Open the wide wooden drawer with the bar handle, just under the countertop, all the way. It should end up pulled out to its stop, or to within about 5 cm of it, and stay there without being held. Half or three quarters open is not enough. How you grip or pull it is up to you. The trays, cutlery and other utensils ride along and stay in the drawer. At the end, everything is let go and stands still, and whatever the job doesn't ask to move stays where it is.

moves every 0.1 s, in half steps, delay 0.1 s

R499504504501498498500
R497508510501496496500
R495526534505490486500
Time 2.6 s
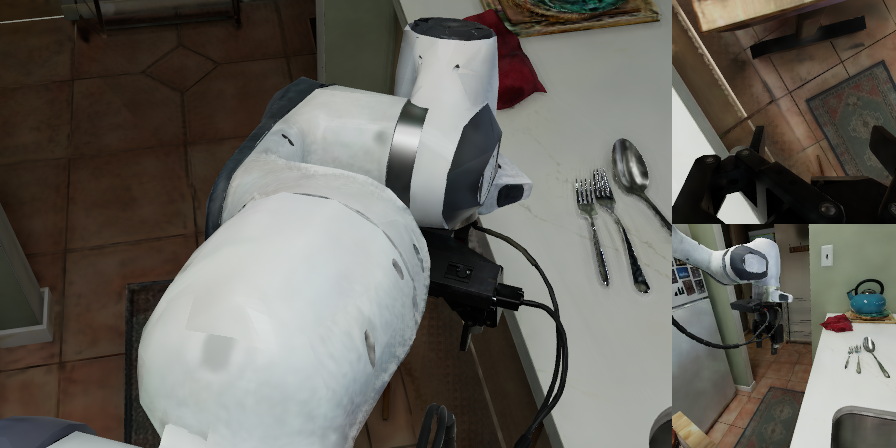C550 R514690365498597477407507536088e474589274

R492542557510482477500
R490568587515474464500
R487584608518468453500
R485596624520464447500
R485602631521460446500
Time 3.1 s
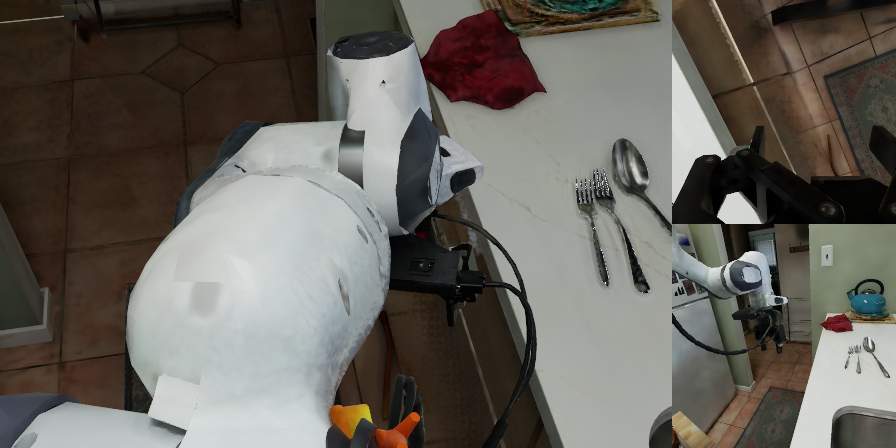C550 R513700380523596487406526522088e474589282

R488604636522460447500
R490604640523460450500
R495604644522460451500
R497602650522460451500
R503600660523460452500
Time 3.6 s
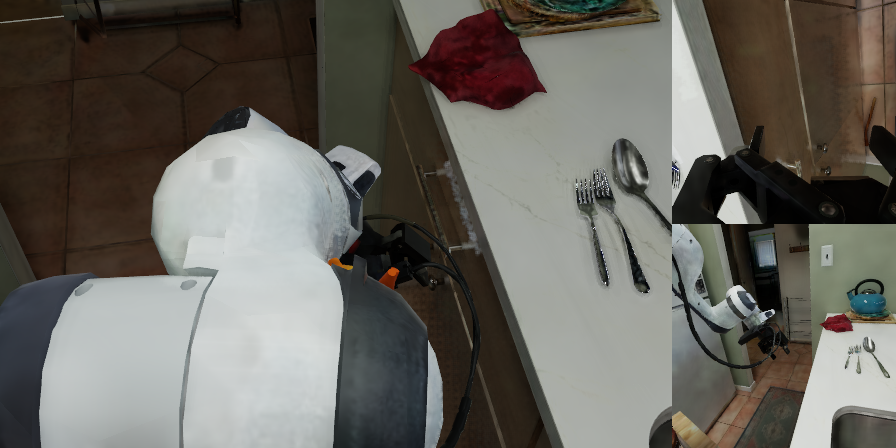C550 R512717401555583508417555504088e476592301

R504600665523460452500
R511600666524462451500
R518596666524462448500
R528590663524462448500
R533586662524462448500
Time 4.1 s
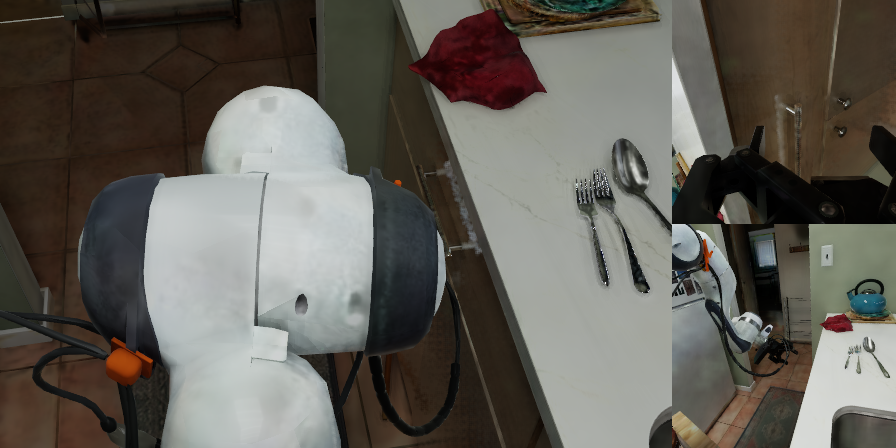C550 R514734426572559536439579492088e480605328

R542578654524464451500
R547570645523466452500
R549558629521472458500
R550546617518476466500
R546532599514484478500
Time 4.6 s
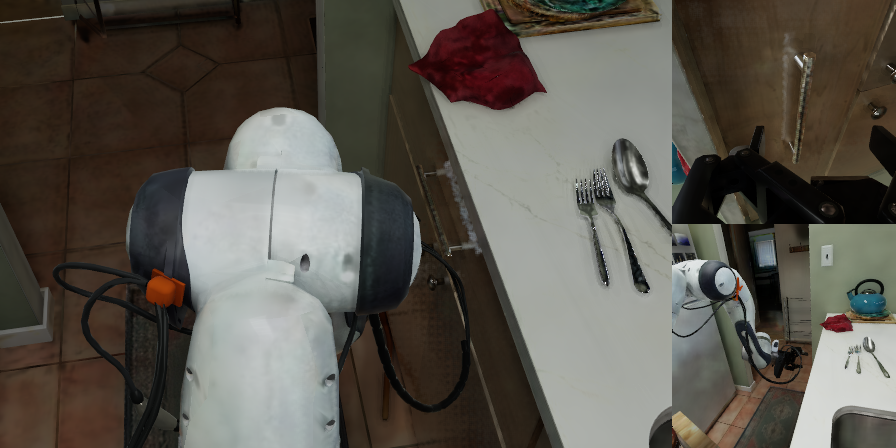C550 R522748449575532558467594492088e480626349

R541522586511490486500
R532510567509494492500
R525504554506496495500
R517502540
R513500530
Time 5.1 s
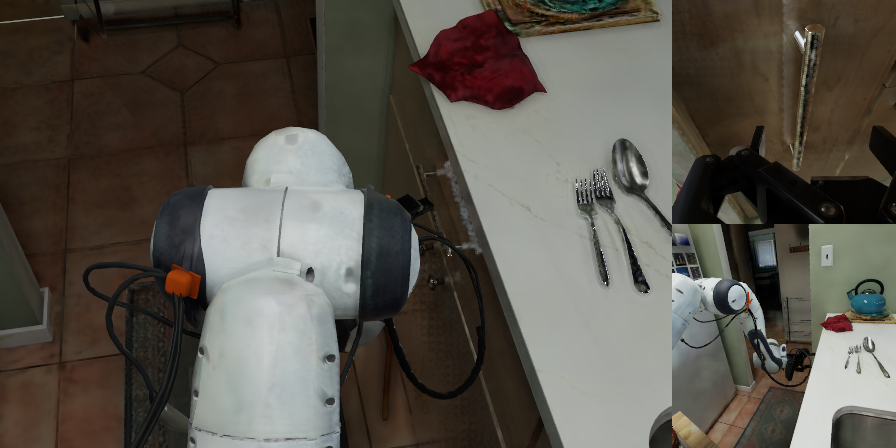C550 R529753461575523562474596495088e481638355

R509500522
R507498518
R505498514
R506498512
R504500508
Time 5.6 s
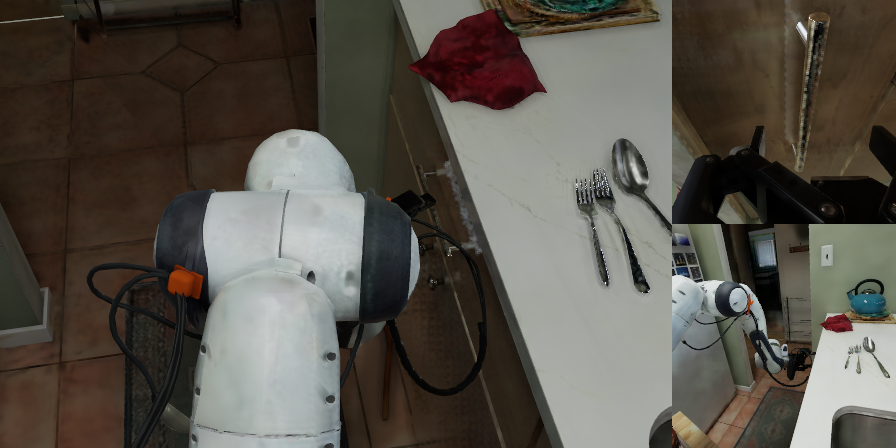C550 R530753463575522563475597496088e481639356

R504502505
hold
hold
hold
hold
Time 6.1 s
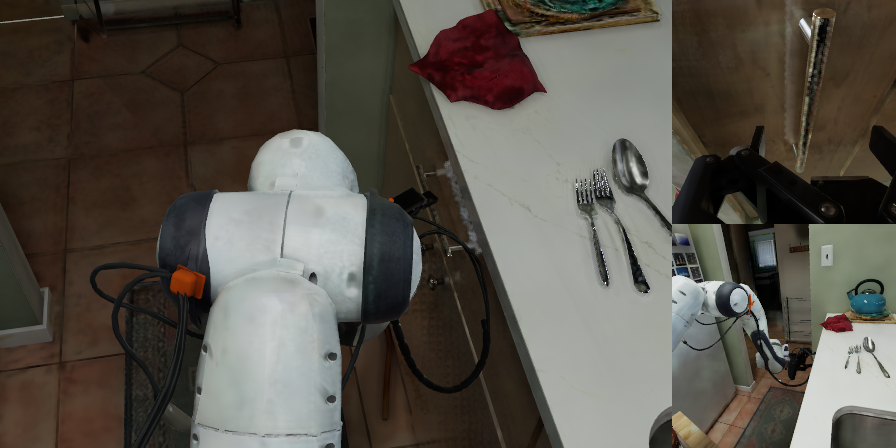C550 R530753464574522563475597496088e482640356

hold
R506498502500502500460
R513496502500502500460
R520496503500502500460
R526498502499504502460
R522500501499502502460
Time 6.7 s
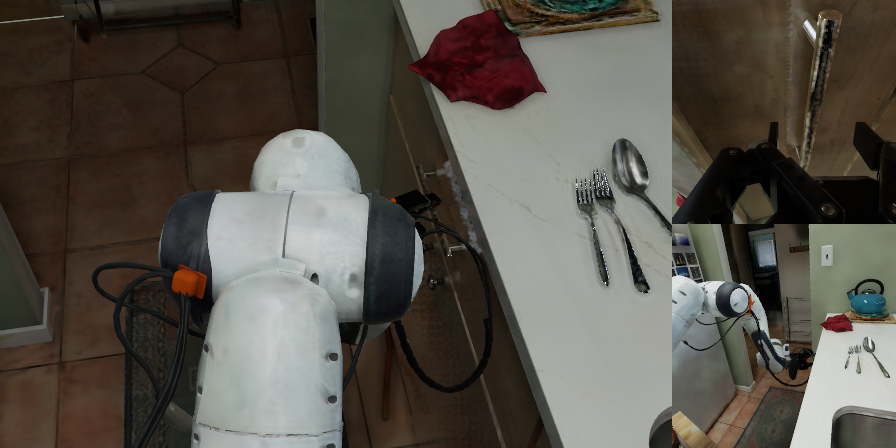C550 R532752464574522563474597496057e482640356

R516500502498502499460
R509500502498502499460
R502500501498500499461
R494500501498500499470
R491500498498500499479
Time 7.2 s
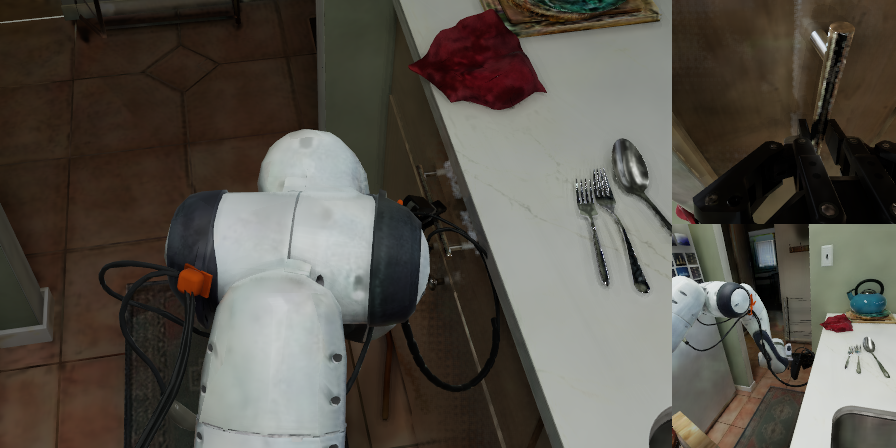C550 R534752464575523562474597496016e483640356

R469502494498500499488
R447502490498500499488
R408502486498500499488
R370502480
R326502472
R292502467
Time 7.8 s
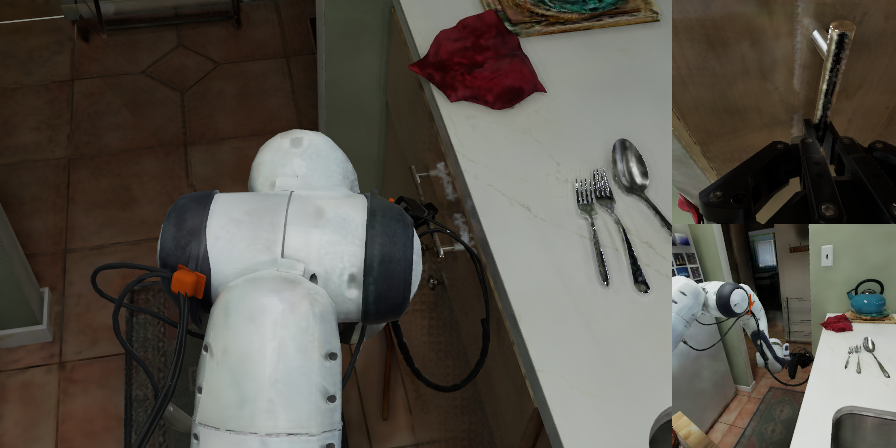C550 R530752463576521561475597497012e481640356

R272502464
R265502464498494503490
R269502465498494503490
R281502469498494503490
R297502471
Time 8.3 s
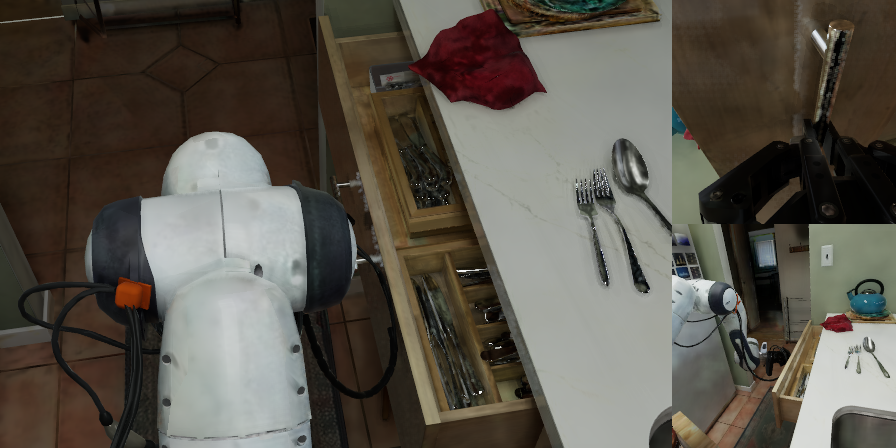C550 R494752458576521561475597497012e467638355

R312502474
R324500475
R335500477
R341500479500506497490
R344500478501506496490
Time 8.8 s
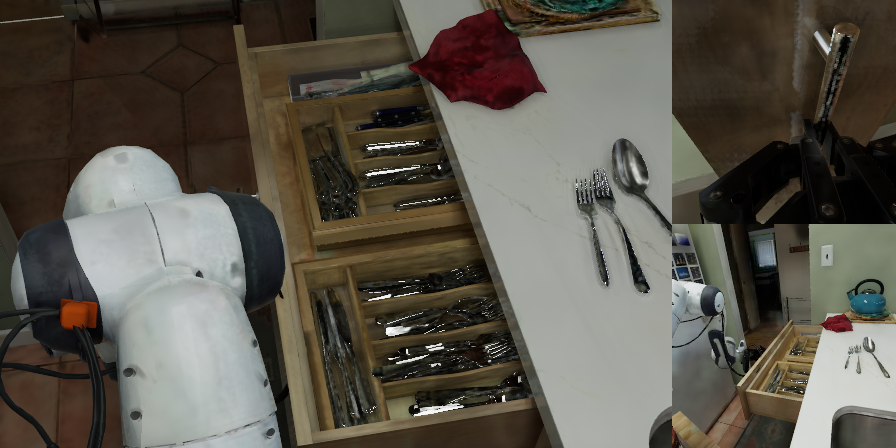C550 R455752452573524564473596495012e452640352

R348500479501506496490
R352500481501506496490
R363500483501506496490
R374500485501506496490
R391500488499506494490
